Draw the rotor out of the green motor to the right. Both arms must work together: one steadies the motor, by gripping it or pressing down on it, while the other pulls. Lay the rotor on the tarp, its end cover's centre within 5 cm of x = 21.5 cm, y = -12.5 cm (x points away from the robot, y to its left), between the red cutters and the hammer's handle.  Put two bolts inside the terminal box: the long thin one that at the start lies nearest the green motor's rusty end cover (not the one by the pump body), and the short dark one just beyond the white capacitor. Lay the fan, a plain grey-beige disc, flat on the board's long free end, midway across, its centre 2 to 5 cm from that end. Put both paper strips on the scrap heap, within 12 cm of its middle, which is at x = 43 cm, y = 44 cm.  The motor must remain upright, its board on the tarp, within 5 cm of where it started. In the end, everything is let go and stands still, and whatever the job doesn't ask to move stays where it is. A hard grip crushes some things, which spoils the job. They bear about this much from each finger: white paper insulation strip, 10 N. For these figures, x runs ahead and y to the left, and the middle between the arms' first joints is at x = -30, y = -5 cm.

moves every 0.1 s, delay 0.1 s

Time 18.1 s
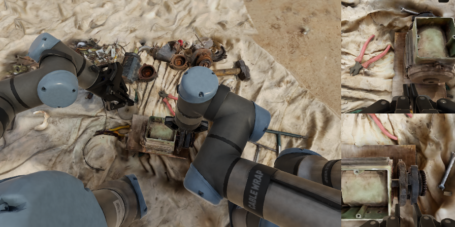C568 R513669301496600499599504487021 L469666324552585492489497401007

R501503499 L564508434
R501502499 L556515446
L544524463
L534530477
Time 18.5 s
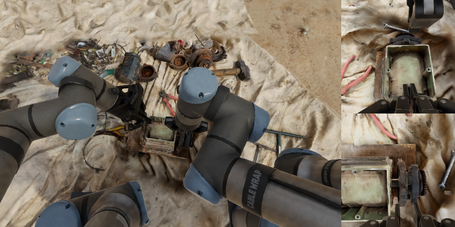C568 R513670301496600499599504486021 L483667309553584491487498401007

L523530487
L515529493
L509521496499500500514
L505514497499500500509
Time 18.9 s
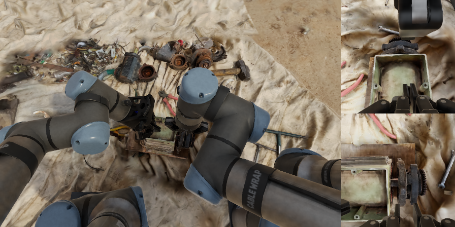C568 R513670301496600498599504486021 L491673304554584492487499401007

L503508498499500500509
L501504498499500500509
L501495499499500500507
L500487499
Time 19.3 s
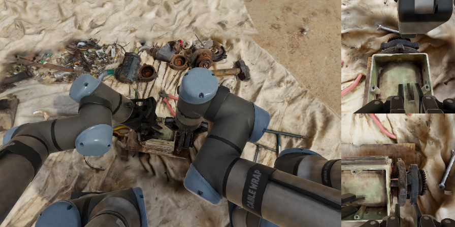C568 R513670301496600498599504486021 L492677303554584491487498401017

L498479507
L496472516
L492476531500500500507
L488481544500500500507
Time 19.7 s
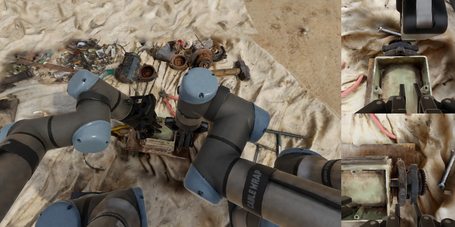C568 R513670301496600498599504486021 L491673305554584491487498401015

L488488545500500500507
L488493542500500500507
L492497530
L494498519
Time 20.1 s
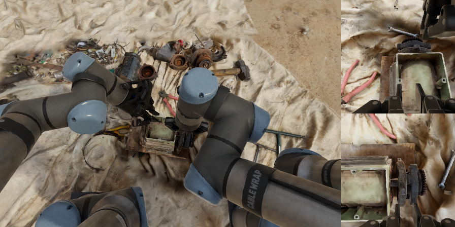C568 R513670301496600498599504486021 L489669314554584491487498401022

L497499511
L498499506
L499500503
hold
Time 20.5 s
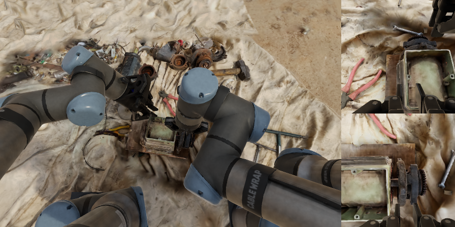C568 R513670301496600498599504486021 L488669318554584491487498401022

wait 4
R500506503 L501505499
R501512506 L503511499
R501519508 L504517498501500501500
R502524508 L505521497
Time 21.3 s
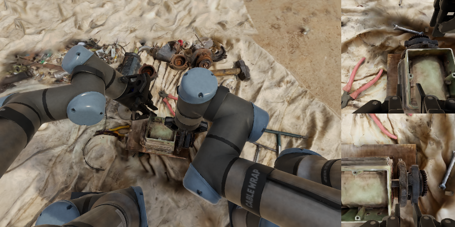C568 R513671301495600498599504486021 L488670318554584491487498401022

R502526506 L505521497
R501527504 L504519497
R501524502 L503517498
R501520501 L502516498
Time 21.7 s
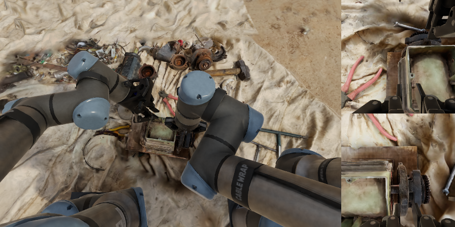C568 R513676303495600499599504486021 L489674318553584492487499401022

R501517500 L501515498
R501514499 L501514498
R501512499 L501510498
R501511499 L501507498
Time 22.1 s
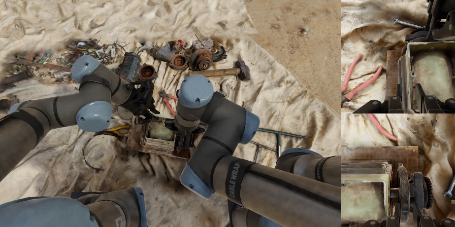C568 R512681303495600499599504486021 L489678318553585492487499401022

R501511499 L501504498
R501511499 L501503499
R501509499 L501502499
R501506499 L501501499
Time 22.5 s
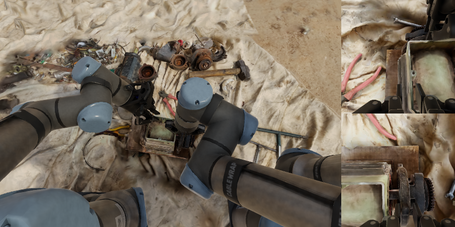C568 R513683303495600499599504486021 L489679318553585492487499401022

R501504499
R501502499
R501502499
hold
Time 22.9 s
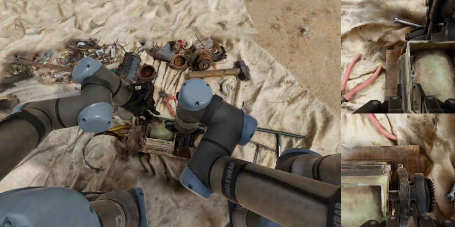C568 R513684303496600499599504486021 L489679318553584492487499401022

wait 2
R500500500500500500479 L500500500500500500478
R500500500500500500479 L500500500500500500478
R500499500500500500479 L500500500500500500478
hold
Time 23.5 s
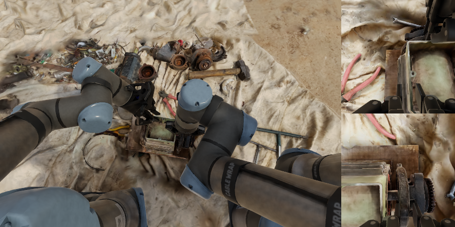C568 R513685303496600498599504486016 L489679318553584492487498401019

R501500500500500499488 L500500500500500500485
R501500500500500499487
R501500500500500500487
hold
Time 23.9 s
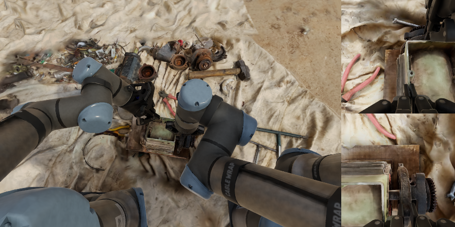C568 R513685303496600498599504486012 L489679317553584491487498401004

hold
R505499500
R510499499
R516498498
R519497498
R525496497
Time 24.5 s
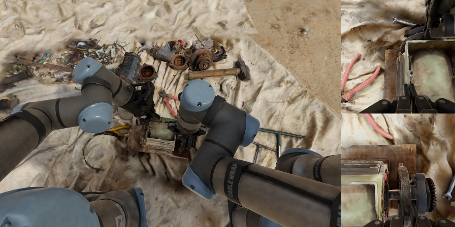C568 R514685303496600498599504486012 L489679318553584491486498401004

R529496496
R534496496
R536495496
R539494495
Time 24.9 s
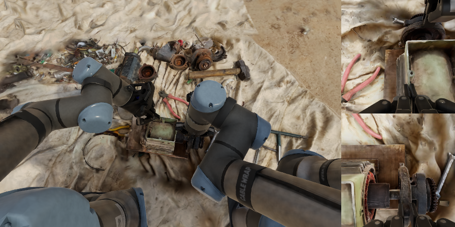C568 R522684301496600498599503486012 L489679318553584491486498401004

R541493495
R500500500500500500490
R500500500
R492501501
